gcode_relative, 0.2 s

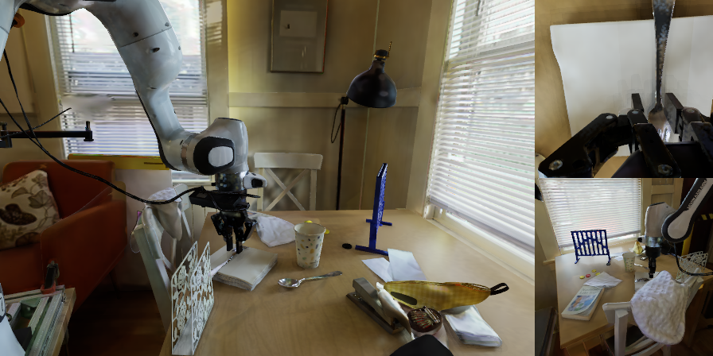R 488 215 67, 3 1 -100, -62 78 -2, 27. Camera 266 -515 440, 39 89 -23, 92 -40 2

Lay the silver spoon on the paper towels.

G91 G1 X16.3 Y-13.8 Z4.5 A0.4 B-1.1 C-3.7 S26.0
